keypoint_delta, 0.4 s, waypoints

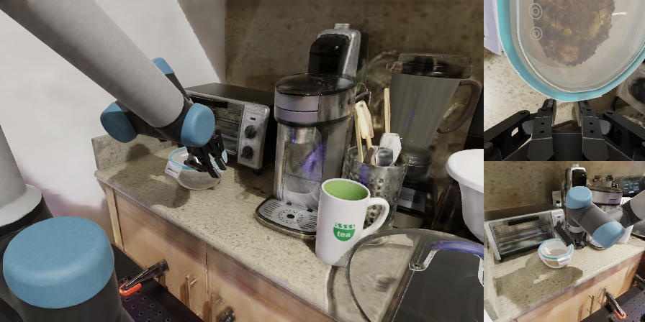R -59 337 716, 46 87 16, 48 -40 78, 25. Camera 415, 1 40 92, 100 -1 0

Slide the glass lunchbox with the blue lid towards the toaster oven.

R502499500502497504497501498
